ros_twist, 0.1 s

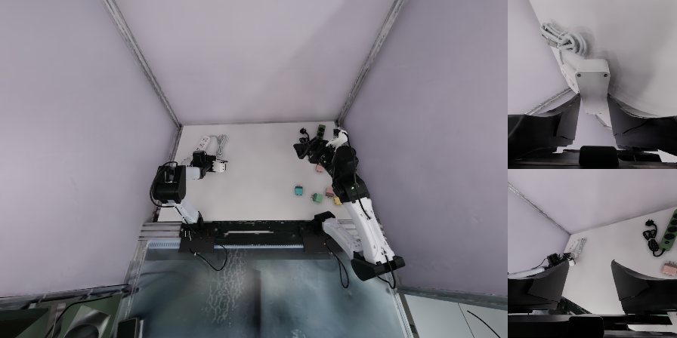R 254 -201 366, 93 35 -14, 23 -82 -53, 83. L 416 318 43, 73 -12 -67, -66 10 -74, 49. Camera -190 -9 958, 50 3 -86, 0 -100 -4

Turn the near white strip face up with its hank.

right_twist: {linear: {x: 0.118, y: 0.229, z: 0.034}, angular: {x: 0.54, y: 0.55, z: 0.67}}
right_gripper: {position: 0.083}
left_twist: {linear: {x: -0.039, y: 0.004, z: 0.131}, angular: {x: 0.00, y: 0.00, z: 0.00}}
left_gripper: {position: 0.030}
